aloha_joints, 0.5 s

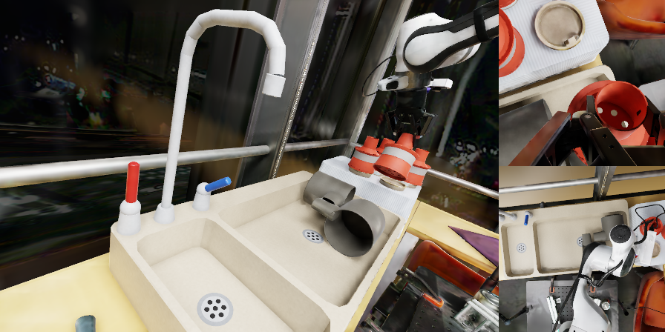R joints -10 13 -16 -101 -20 109 -96, 511 -328 352, -23 -32 -92, -96 23 16, 46. Camera 313 576 428, 64 -69 -34, -66 -72 23
[-0.168, 0.234, -0.271, -1.770, -0.354, 1.895, -1.669, 0.51]

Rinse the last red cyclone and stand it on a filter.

[-0.157, 0.375, -0.384, -1.758, -0.780, 2.117, -1.351, 0.06]
